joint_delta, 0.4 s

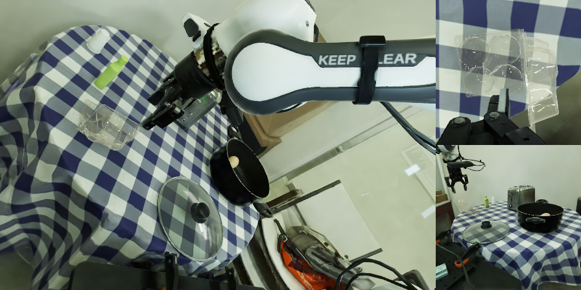R joints 21 3 11 -141 -6 148 -45, 427 266 190, 9 2 -100, -99 15 -9, 73. Camera 6 495 508, 63 -63 -45, -14 -67 73

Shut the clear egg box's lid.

R516543505511445528503499
